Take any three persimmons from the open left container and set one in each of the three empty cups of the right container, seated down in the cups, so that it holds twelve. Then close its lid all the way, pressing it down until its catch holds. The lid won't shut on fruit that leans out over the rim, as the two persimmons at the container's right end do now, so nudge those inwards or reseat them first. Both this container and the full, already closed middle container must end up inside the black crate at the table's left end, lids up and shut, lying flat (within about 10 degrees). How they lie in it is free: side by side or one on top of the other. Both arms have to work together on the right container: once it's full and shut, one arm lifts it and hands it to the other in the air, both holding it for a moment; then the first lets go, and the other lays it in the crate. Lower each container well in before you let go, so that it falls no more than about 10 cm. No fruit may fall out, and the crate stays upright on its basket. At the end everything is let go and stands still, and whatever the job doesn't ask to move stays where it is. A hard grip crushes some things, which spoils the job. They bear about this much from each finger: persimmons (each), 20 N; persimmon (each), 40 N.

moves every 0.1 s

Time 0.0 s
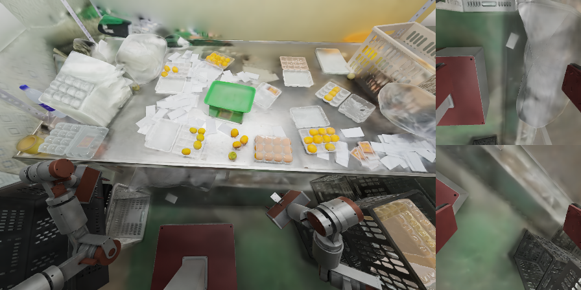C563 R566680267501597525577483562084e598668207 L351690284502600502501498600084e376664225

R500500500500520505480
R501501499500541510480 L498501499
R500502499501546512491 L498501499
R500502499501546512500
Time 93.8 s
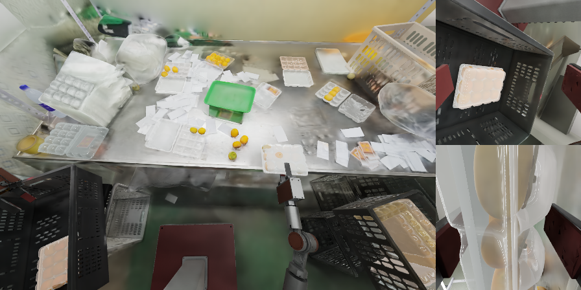C563 R579665307508507599499600493053e560685154 L309652262551570449549428450084e283615223

R476461502505496499490
R475460503504496500490
R475461503503496501490
R476460503503496500490
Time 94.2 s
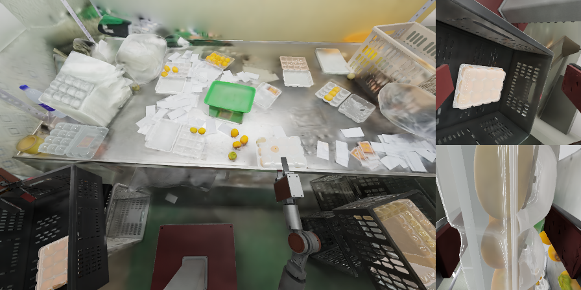C563 R568649308501502600501600498053e556686160 L309652262551570449549428450084e283615223

R475460503504495500490
R476460503504495500490
R476460503503496500490
R486475502502498501490e487499517
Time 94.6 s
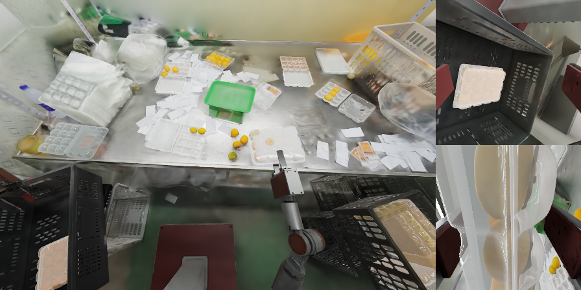C563 R560635309495498600501600502053e551686169 L309652262551570449549428450084e283615223

R496492500
hold
hold
hold
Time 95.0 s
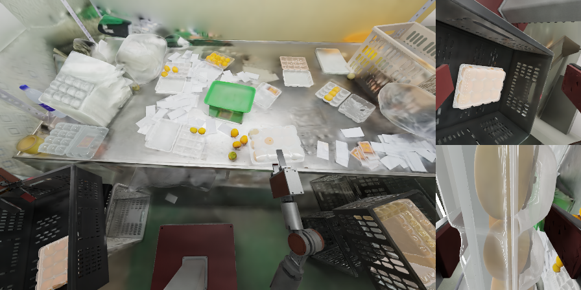C563 R558633309495497600499600503053e549686170 L309652262551570449549428450084e283615223

hold
R495501504500499501490e499500504
R482505516499498504490e495499512
R463510531497496507490e488498524
R440511542496494509490e482496535
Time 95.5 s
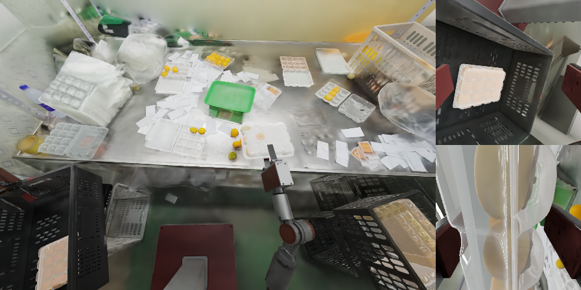C563 R547636318491500600492600499053e546685177 L309652262551570449549428450084e283615223

R420508549496493509490e478493542
R401503551497491507490e475489548
R387497548497489505490e473485552
R378490541498489501490e472480553
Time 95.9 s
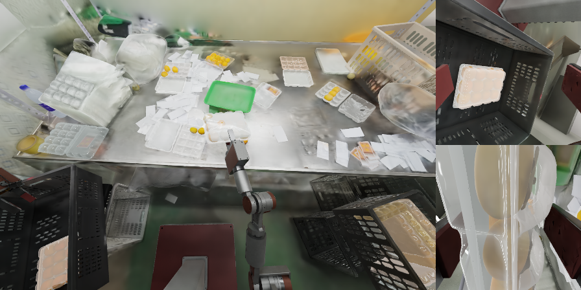C563 R504638338478505597483598491053e536680196 L309652262551570449549428450084e283615223

R378484531501490497490e473476551
R382479520504491495490e475474547
R394479513505492493490e477473542
R409479507507493491490e480473537
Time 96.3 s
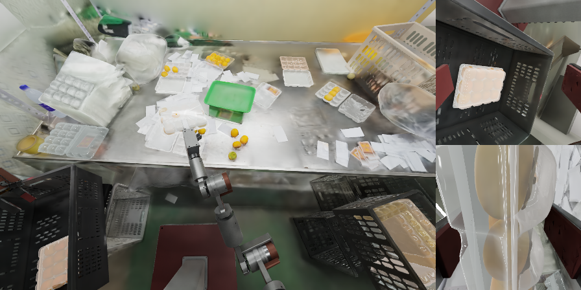C563 R457632345466503594492599494053e526670215 L309652262551570449549428450084e283615223

R429482503507495492490e484477529
R450486501506496493490e488482521
R471490500504498495490e493489512
R489496500e497496505
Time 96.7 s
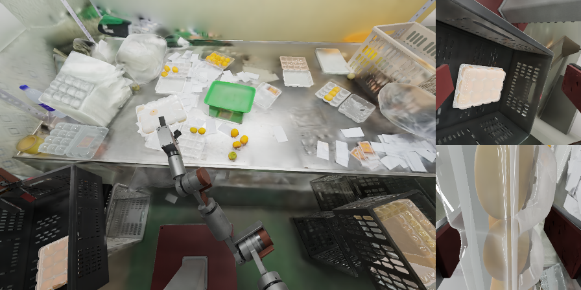C563 R439627345461499592500600501053e521663222 L309652262551570449549428450084e283615223

R498499500
hold
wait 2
L506503506501499499500e503503503
L523508521503495498500e511511509
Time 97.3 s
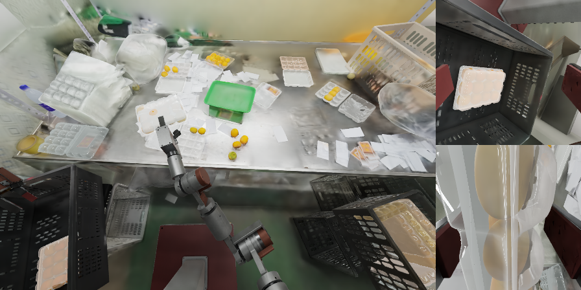C563 R438627345462499592500600501053e521663223 L309652262551570449548428450084e284616223

L547513539507491497500e522521515
L569514555509486494500e534530520
L588510567509482489500e545536523
L601500574509478485500e556540524
